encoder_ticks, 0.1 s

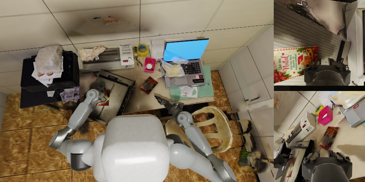R joints 70 -42 -135 124 93 -23 3, 374 -220 110, 69 50 -52, -2 -71 -70, 29. L joints 48 -47 0 -107 -130 -27 -63, 506 218 55, 53 -5 -85, 84 -7 53, 29. Camera 55 -42 1232, 32 -2 -95, -6 -100 0
2845,1572,515,3454,3105,1791,2085,29,2591,1511,2052,830,570,1740,1330,29

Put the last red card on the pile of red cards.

2845,1572,515,3454,3105,1791,2085,30,2606,1516,2048,820,570,1737,1336,30
